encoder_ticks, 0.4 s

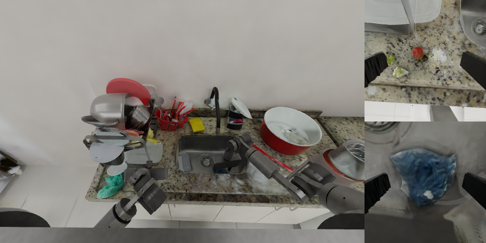R joints 131 -76 -121 -42 24 80 18, 532 -256 -146, 0 0 -100, 17 -98 0, 95. L joints 82 114 -51 -93 42 102 -46, 398 149 110, 45 2 -89, 5 -100 0, 96. Torso joints 227. Base. Camera 62 1 846, 68 0 -74, 1 -100 0
3540,1186,667,1567,2324,2959,2251,95,2984,3349,1462,989,2525,3214,1519,96,227,0,0,2048

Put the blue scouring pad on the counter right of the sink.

3543,1179,663,1603,2323,2930,2243,96,2984,3349,1462,989,2525,3214,1519,95,227,0,0,2048
